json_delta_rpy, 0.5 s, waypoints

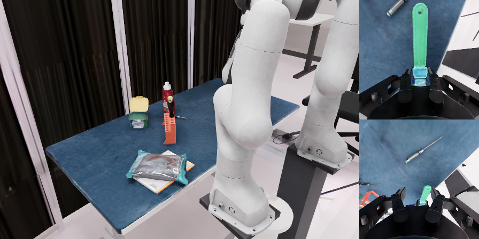R 411 -277 196, -23 37 -90, -82 -58 -3, 58. L 283 -125 104, 6 -13 -99, -89 -46 1, 31. Camera -463 809 735, 69 -52 -50, -60 -80 0

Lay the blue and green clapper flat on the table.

{"right": {"position": {"x": 3.1, "y": -7.1, "z": -4.0}, "rotation": {"roll": -1.5, "pitch": 1.3, "yaw": 0.9}}, "left": {"position": {"x": 10.3, "y": -40.2, "z": -38.0}, "rotation": {"roll": 6.8, "pitch": 3.1, "yaw": -19.6}, "grip": 0.00}}
